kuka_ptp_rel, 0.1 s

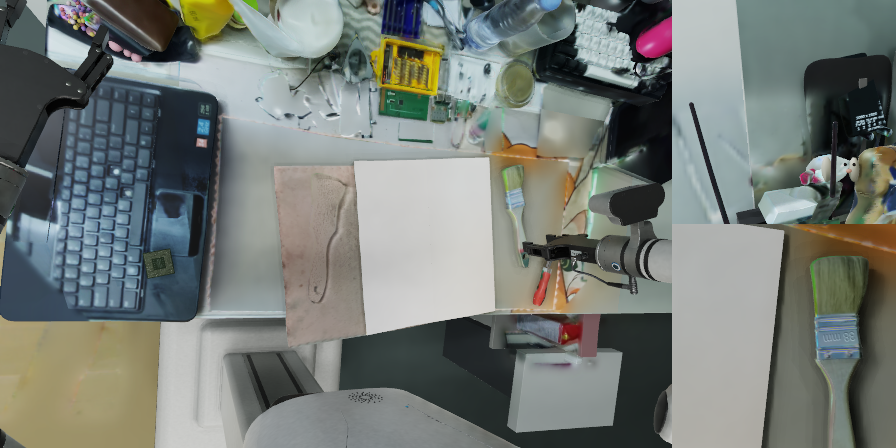R joints 10 86 -83 -94 -132 -105 169, 243 -406 62, 0 -1 -100, 29 -96 1, 47. L joints 9 -121 54 104 103 61 -118, 431 328 234, 93 -25 -26, -27 -96 -4, 63. Camera 288 210 712, -5 -32 -95, 7 -95 32

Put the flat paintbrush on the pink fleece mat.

R: PTP_REL {A1 2.78, A2 0.89, A3 -1.00, A4 3.71, A5 -1.25, A6 1.09, A7 0.69}
R: GRIP(46.7)
